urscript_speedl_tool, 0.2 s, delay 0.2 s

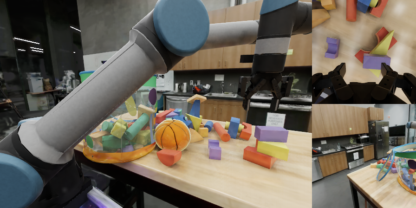R 321 105 459, 0 99 10, 100 1 -9, 70. Camera 284, 0 19 98, 100 2 0

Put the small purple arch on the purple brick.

speedl(in_tool([-0.001, 0.001, 0.003, 0.00, 0.00, 0.00]), a=5)
rq_move(45)
